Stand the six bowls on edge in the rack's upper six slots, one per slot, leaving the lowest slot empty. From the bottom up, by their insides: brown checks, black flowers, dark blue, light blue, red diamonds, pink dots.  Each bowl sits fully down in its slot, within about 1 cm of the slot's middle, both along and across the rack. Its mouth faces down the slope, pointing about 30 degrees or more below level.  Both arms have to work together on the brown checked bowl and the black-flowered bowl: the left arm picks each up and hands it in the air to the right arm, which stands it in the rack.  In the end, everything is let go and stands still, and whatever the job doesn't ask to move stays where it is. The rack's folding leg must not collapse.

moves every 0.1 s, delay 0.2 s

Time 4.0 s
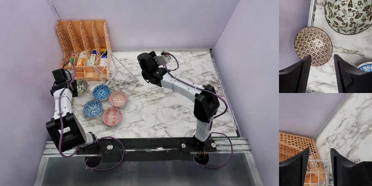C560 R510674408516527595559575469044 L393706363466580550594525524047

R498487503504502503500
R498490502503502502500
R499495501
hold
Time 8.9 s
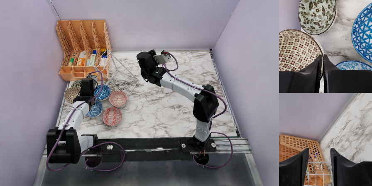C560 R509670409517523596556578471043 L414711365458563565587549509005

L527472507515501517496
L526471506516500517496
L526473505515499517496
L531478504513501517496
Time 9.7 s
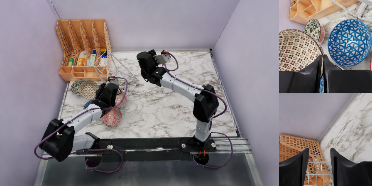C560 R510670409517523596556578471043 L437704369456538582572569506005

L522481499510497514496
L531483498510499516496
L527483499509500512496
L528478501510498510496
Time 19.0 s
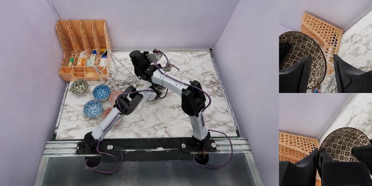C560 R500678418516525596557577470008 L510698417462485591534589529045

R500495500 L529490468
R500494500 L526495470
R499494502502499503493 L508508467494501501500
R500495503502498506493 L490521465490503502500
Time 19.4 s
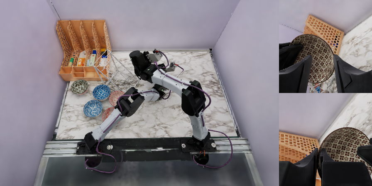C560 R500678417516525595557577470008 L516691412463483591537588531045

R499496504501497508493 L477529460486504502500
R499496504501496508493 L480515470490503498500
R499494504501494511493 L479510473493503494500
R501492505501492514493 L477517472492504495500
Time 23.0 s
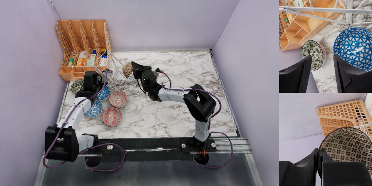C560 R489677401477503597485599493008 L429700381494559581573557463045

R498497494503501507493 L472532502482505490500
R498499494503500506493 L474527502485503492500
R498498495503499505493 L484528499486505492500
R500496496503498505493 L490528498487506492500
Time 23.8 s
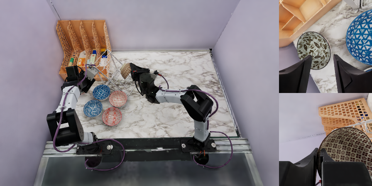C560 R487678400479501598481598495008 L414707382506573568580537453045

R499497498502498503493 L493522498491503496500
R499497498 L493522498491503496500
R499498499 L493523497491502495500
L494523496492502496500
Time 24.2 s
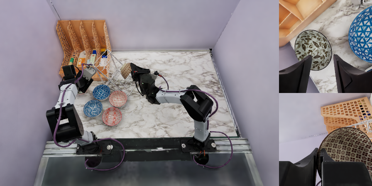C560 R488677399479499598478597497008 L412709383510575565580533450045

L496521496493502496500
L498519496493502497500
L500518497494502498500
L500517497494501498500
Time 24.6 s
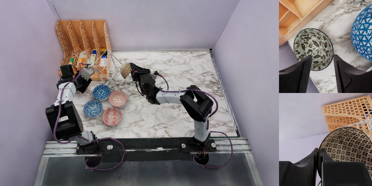C560 R488676399478497598477597497008 L410710382512577563581530449045

L499518496494501498500
L499518496494501498500
L499516496495501498500
L499510497497500499500
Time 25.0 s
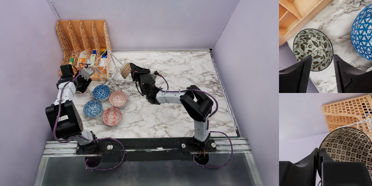C560 R488676399478497597477597497008 L410711383513577563581529448045

L500503499
hold
hold
R501508500500500502493 L501514499
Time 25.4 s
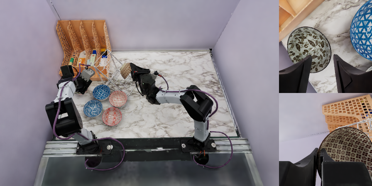C560 R488677399478498597477597497008 L410714382514579559581525447045

R502515500501500504493 L502526498499500499500
R504524500502499508493 L502538498
R505528499503499511493 L501544498
R506525498505499514493 L500531501
R507518498507499517493 L499514504503500501500
R507510498508499517493 L499502506504500501500
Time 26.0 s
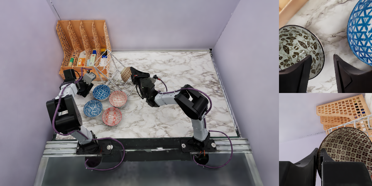C560 R488685398477499597475597496008 L410723380515581556581522446045

R508504498509500516493 L499500504504500501500
R507495499508500513493 L500502501
R506493499507500511493 L500503500
R506494499506500510493 L500503499
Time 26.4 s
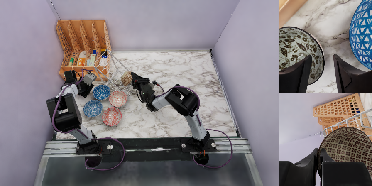C560 R488698398477494597466594497008 L410726381515580558581524446045

R505495499505500508493
R503500500504500506493
R502500501504500505493
R501499501504500505493
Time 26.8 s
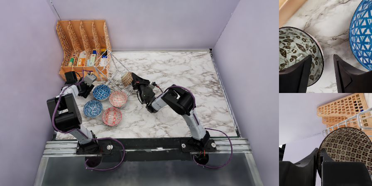C560 R489699398477490597460592501008 L410727381515580559581524446045

R501496502503500505493
R499498503502500503493
R498500504
R497502505
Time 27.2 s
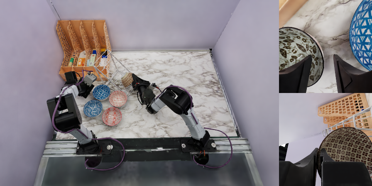C560 R489700397478487597457590502008 L410727381515580559581524446045

R497501504
R498500503
R499498503
R499498503
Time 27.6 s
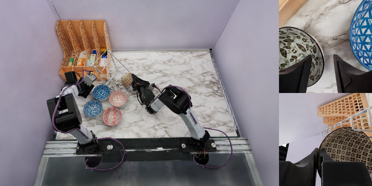C560 R488702398478486596457590503008 L410727381515580559581524447045

R499498503
R499498503
R499497502
R499497502
R500496501
R500496501
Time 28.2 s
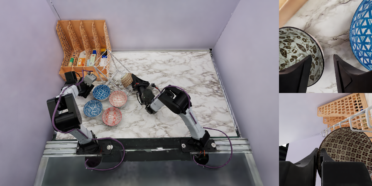C560 R488702398478486596456590503008 L410727381515579559581525447045

R500497501
R500497501
R500497500
hold
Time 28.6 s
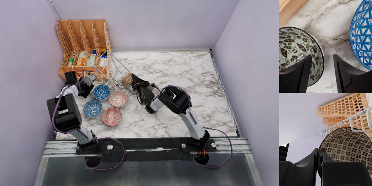C560 R488702398478486596456590503008 L410727381515579559581525447045

hold
hold
R500500500500500500537 L501500499499500500460
R500501500500500499537 L501500499499500500460
R499505499499499495540 L501500500499500500467
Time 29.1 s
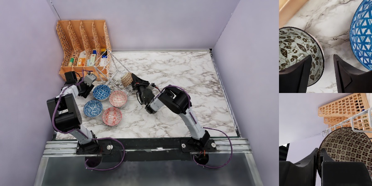C560 R488702399478486596456590503009 L410727381515579559581525447039

R498514498496498489514 L501501499499499500495
R496523497493495482517 L501490500
R496530495491494476512 L501477500
R504530493490493473507 L503463501504499504496
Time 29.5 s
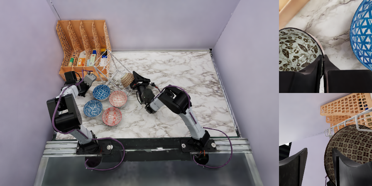C560 R488700399477484596455589504052 L410726381514579559581525446005

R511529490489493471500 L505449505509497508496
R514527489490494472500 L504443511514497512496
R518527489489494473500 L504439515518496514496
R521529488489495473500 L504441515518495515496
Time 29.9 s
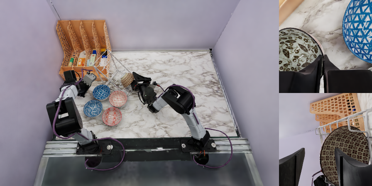C560 R489703397470493595470595498060 L411720378513580558581525447005

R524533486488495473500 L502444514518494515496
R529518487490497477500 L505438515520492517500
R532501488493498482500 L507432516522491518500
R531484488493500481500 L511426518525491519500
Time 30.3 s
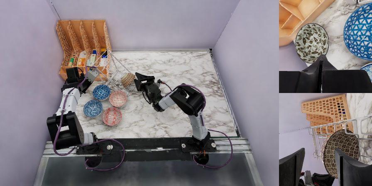C560 R495703396466503594487599492060 L415705380504572570576543452000

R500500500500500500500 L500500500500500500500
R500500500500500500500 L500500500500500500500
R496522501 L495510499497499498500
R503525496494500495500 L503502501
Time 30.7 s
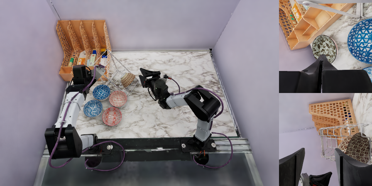C560 R501691396467500594489599496060 L420694381497563577571556457000

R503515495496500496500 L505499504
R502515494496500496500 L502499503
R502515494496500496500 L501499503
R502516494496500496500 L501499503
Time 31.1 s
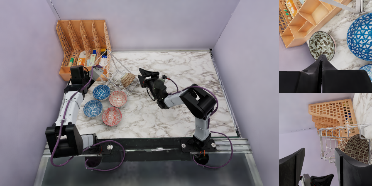C560 R500693397467500594488599496060 L419696380498565576572554456000

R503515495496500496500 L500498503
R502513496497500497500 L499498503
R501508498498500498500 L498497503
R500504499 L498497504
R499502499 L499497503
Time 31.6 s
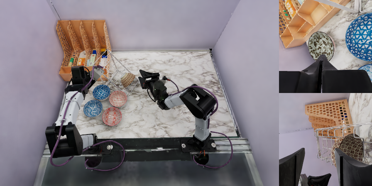C560 R501696396467503594490599493060 L420696380498566575571554455000

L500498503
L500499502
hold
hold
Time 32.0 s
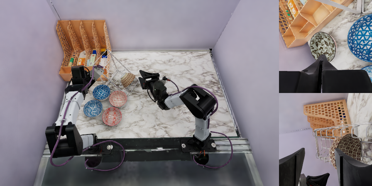C560 R501697396467504594491599493060 L419696381496564576571555457000

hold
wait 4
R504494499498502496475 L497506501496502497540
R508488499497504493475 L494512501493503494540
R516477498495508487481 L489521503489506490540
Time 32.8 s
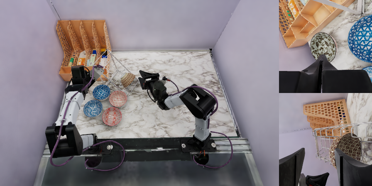C560 R501697396467505594492599492058 L419695381497564577571555457003

R523471498494511482500 L485524503486508488513
R528472498492514477500 L486524503485510487510
R529473500490515475500 L490525502485512486500
R530478500489515473500 L497526500489511488500
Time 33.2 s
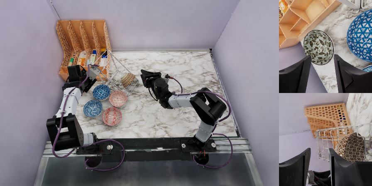C560 R505688394472510596499599490037 L415703382503572570575544451048

R532484498487516471500 L500526498492510491500
R535488496487516470500 L503525497495509493500
R537487494486516469500 L502526498496508494500
R538486494487516469500 L501528498497506496500
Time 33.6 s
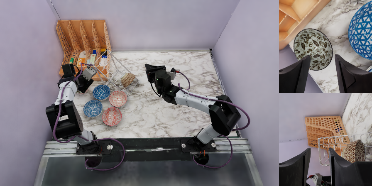C560 R511676393484517597513598485037 L411710383513578561577532444051

R538485493487516469500 L500529498498504497500
R530494494490512476500 L502520497499504498500
R526501496491511478500 L501520499501504498500
R521507499492510480500 L501521501501504498500
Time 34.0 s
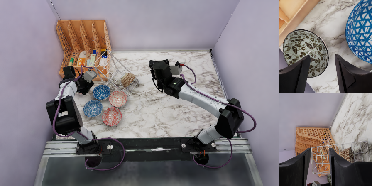C560 R519666391503529596533590472037 L412719382518580557576526440051

R518502502493509481500 L501525500500503498500
R513501505495508485500 L500522499500503498500
R507510508495506487500 L500512499501503499500
R503516510496505489500 L500503500501503499500
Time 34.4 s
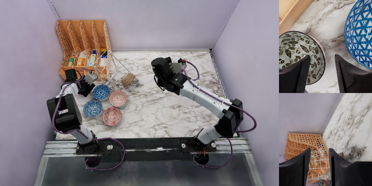C560 R523664390512532594541584466037 L412724383518580557575526440051

R500515512497504491500 L500500500501503499500
R498512513498503493500 L501500498500503498500
R498508514499503494500 L501499498500503498500
R498506515500503495500 L501499498500503498500
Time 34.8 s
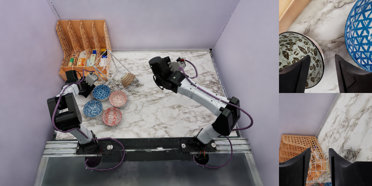C560 R524666391516535592546580462037 L412726383518580558575527440051

R498506515500504496500 L501498498500503498500
R499505513500504496500 L501498498500503498500
R500503511500504497500 L500498498500503498500
R502502510501504497500 L500498498500503498500
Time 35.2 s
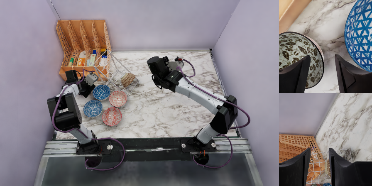C560 R523667392516535592548579461037 L412726383518579558575527440051

R503502510501504497500 L500498498500503499500
R503502509501504497500 L501499498
R503503509500504497500 L502499498
R503502508500503497500 L502499499
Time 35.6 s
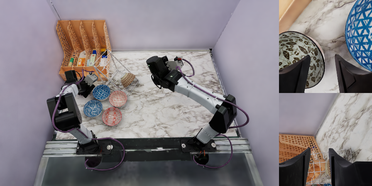C560 R522667393516535592548579461037 L411726383519579558575527439051

R502501505500502498500
R503501502
R503500501 L499498501
R503500501 L499497502
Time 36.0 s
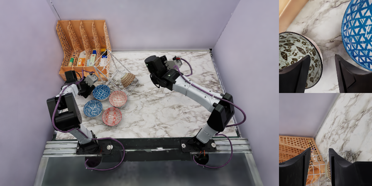C560 R521668394519535592549578461037 L412726382521579557574525437051

R502500501 L499498502
L499498502
hold
hold
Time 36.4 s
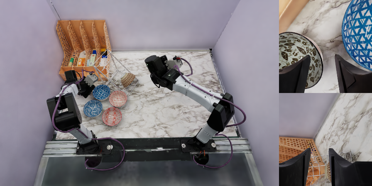C560 R522668395520534592549578461037 L412726382521579557574525437051

hold
L495500498500498500485
L492501495499497500485
L492501495499497500460
L495501496499498500463
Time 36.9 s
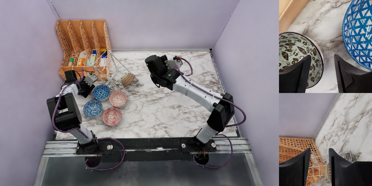C560 R522668395520534592549578461037 L412726382521579557574526438042

L499501497499499500472
L500500498
L500501497
L500501497
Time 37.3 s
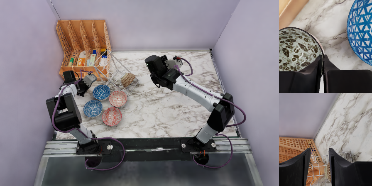C560 R522668395520534592549578460037 L410726382520579558575525439005

L500489498
L500478498
L503458498506498505496
L505440501513496511496
L507424507521495517496
L510420511524494519496
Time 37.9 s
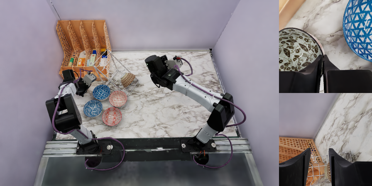C560 R522668395520534592549578460037 L410724380521581555575523438005

L512426513523493519496
L510431514523491518496
L509430519524490519496
L509422524528490519496
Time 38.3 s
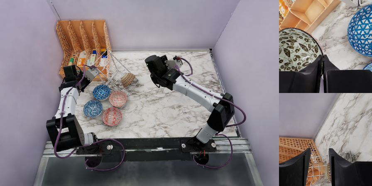C560 R522668395520534592549578460037 L414701381507570571571546447005

L513415532532489519496
L506426530529490514496
L509423533531490514496
L516426538532490514496
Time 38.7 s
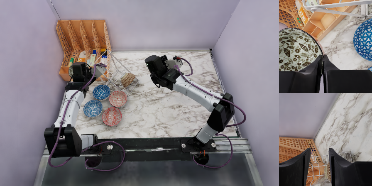C560 R522668395520534592549578460037 L422686384495559580562565456005

L512435533528491512496
L524434541531492512496
L523446540528492511496
L526452543528491512496
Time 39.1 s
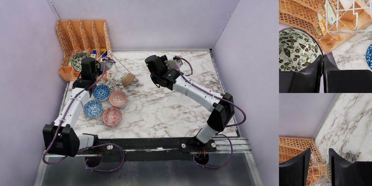C560 R522668395520534592549578460037 L429675391487544589554578469005

L531456543528493511496
L520457533525493507496
L519458530526492506496
L521459529526492505496
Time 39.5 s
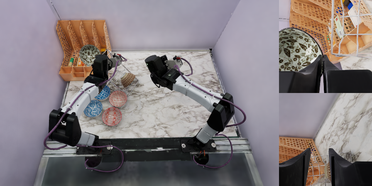C560 R522668395520535592549578460037 L438673401482533593546586478005

L529462533527493505496
L527467527523495504496
L527471524523495503496
L526470522524494502496
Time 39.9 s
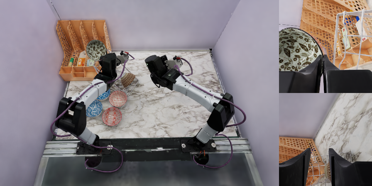C560 R522668395520535592549578460037 L446672411478520595538592489005

L531471525525494502496
L528473519522495501496
L529477515521495500496
L529478513522495500496
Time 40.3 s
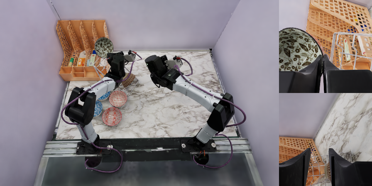C560 R522668395520535592549578460037 L455674419477510597532595498005

L534479515524495499496
L529481510520496499496
L530486505519497498496
L531486501519497497496
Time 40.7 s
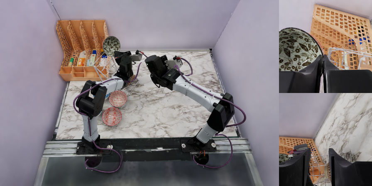C560 R522668395520535592549578460037 L465677426476499597527596508005

L536487502521498496496
L530489500518498497496
L531495495517499497496
L530497492516499496496
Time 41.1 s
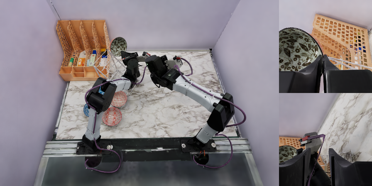C560 R522668395519535592549578460037 L475680429476489596525595517005

L534498491518499494496
L530496490515499494496
L531500486514500494496
L530500483513499493496
